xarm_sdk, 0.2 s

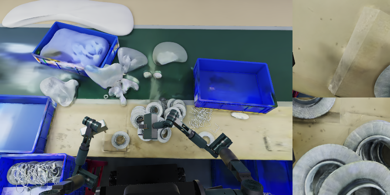R 410 34 138, 19 54 -82, 98 -5 19, 80. L 402 321 76, 1 0 -100, 36 -93 0, 80. Camera 77 13 1282, 43 -2 -90, -5 -100 0
right.set_servo_cartesian([409.7, 34.3, 138.3, 166.9, -32.5, 94.0])
right.set_gripper_position(850)
left.set_servo_cartesian([402.4, 320.6, 76.0, 179.7, -0.7, 21.0])
left.set_gripper_position(850)

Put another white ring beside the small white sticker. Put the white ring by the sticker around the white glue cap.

right.set_servo_cartesian([425.4, -33.9, 142.1, 160.9, -30.3, 98.1])
left.set_servo_cartesian([392.2, 281.8, 82.5, 179.8, -0.7, 6.9])
left.set_gripper_position(842)
